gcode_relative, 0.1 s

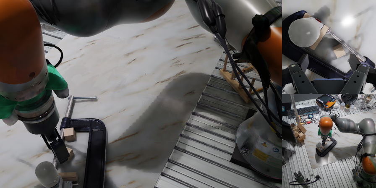R 485 307 102, 0 1 -100, 89 -45 0, 80. Camera 82 549 750, 34 -57 -75, -89 -46 -5

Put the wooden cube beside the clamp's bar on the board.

G91 G1 X42.6 Y-35.2 Z-12.7 A0.0 B0.3 C-11.7 S79.6
